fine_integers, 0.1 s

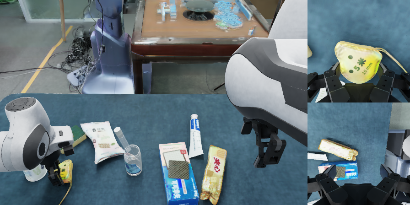R 329 -241 311, -2 1 -100, -100 -2 2, 85. L 436 311 26, 0 0 -100, -92 -39 0, 66. Camera 9 -23 747, 73 0 -68, 0 -100 -1
32904,-24142,31066,22367,-21967,-359,8494,43642,31061,2565,26170,-17376,-71,6617

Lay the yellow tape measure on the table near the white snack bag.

32904,-24142,31066,22367,-21967,-359,8495,43642,31062,2566,26167,-17374,-66,8500
